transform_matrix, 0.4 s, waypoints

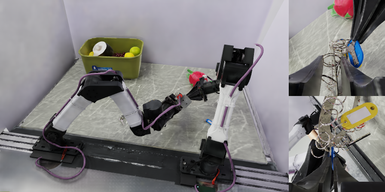R 294 -209 120, 1 89 -45, -18 -44 -88, 3. L 263 -159 126, 89 -43 13, -30 -79 -54, 23. Camera -452 -143 705, 77 14 -62, 17 -98 0
right matrix: 0.984 -0.180 0.012 0.294 -0.092 -0.444 0.891 -0.209 -0.155 -0.878 -0.454 0.120; gripper: 0.003
left matrix: -0.335 -0.305 0.892 0.263 -0.440 -0.786 -0.434 -0.159 0.833 -0.537 0.129 0.126; gripper: 0.023

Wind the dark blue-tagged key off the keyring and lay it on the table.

right matrix: 0.984 -0.177 0.011 0.294 -0.092 -0.452 0.887 -0.209 -0.152 -0.874 -0.461 0.118; gripper: 0.000
left matrix: -0.335 -0.305 0.891 0.264 -0.440 -0.786 -0.434 -0.158 0.833 -0.537 0.130 0.129; gripper: 0.012
